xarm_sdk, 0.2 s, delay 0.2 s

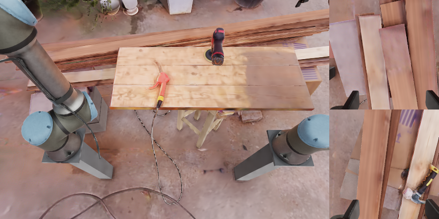R 749 -617 866, 5 -4 -100, -95 -32 -3, 88. L 496 720 860, 3 4 -100, 100 3 4, 88. Camera -267 23 1595, 45 3 -89, 2 -100 -2
right.set_servo_cartesian([749.5, -617.4, 865.9, -178.2, -2.9, -71.2])
right.set_gripper_position(849)
left.set_servo_cartesian([496.3, 719.8, 860.1, 178.0, -2.0, 91.6])
left.set_gripper_position(850)

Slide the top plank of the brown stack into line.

right.set_servo_cartesian([780.3, -621.6, 826.4, -179.9, 0.0, -78.9])
left.set_servo_cartesian([507.5, 732.4, 823.4, 180.5, 0.1, 101.5])
